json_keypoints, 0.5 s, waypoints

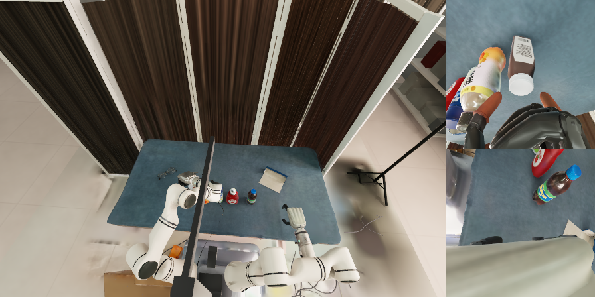R 317 -379 166, 35 49 -80, 91 2 40, 53, tips -4 96 122, -14 138 139, -22 88 97, -31 92 71, -55 89 70. L 463 173 186, 27 -21 -94, 62 78 0, 53, tips 25 85 127, 43 134 145, 43 80 90, 57 86 78, 70 89 63. Camera -99 -56 1264, 62 3 -78, 6 -100 0
{"right": {"points": [275.0, -437.4, 261.7, 283.3, -379.3, 150.9, 349.7, -378.0, 180.3], "thumb": [-3.8, 96.0, 122.0], "index": [-13.9, 137.9, 138.8], "middle": [-22.3, 88.1, 97.4], "ring": [-30.7, 91.9, 71.3], "little": [-54.6, 88.7, 70.4]}, "left": {"points": [431.4, 198.6, 298.6, 485.8, 201.9, 185.7, 440.6, 145.0, 185.6], "thumb": [24.6, 85.4, 126.6], "index": [42.5, 133.5, 144.9], "middle": [43.2, 80.2, 89.8], "ring": [57.4, 85.6, 78.3], "little": [69.5, 89.1, 62.7]}}

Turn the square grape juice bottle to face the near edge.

{"right": {"points": [275.0, -437.3, 261.5, 280.6, -379.4, 149.6, 352.0, -378.0, 181.1], "thumb": [-3.7, 96.3, 121.6], "index": [-13.9, 137.5, 138.8]}, "left": {"points": [433.1, 197.9, 271.8, 490.1, 203.6, 159.0, 439.6, 141.3, 158.8], "thumb": [24.6, 85.5, 126.4], "index": [42.6, 133.3, 144.8]}}
